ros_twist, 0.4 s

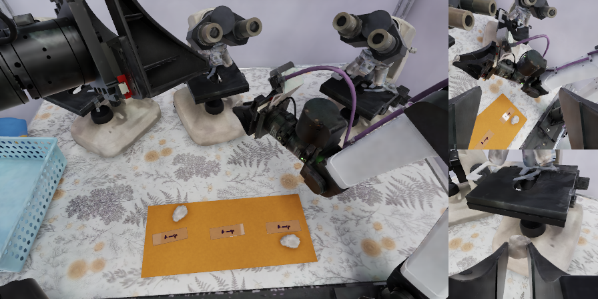R 389 -59 161, 79 60 7, 61 -79 -8, 23. L 217 42 398, 59 -80 -10, -67 -56 49, 87. Camera -47 -2 571, 61 -2 -79, -5 -100 -1

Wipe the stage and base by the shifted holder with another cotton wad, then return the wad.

right_twist: {linear: {x: 0.050, y: 0.023, z: -0.097}, angular: {x: -0.08, y: 0.14, z: -0.26}}
right_gripper: {position: 0.000}
left_twist: {linear: {x: 0.000, y: 0.000, z: 0.000}, angular: {x: 0.00, y: 0.00, z: 0.00}}
left_gripper: {position: 0.087}
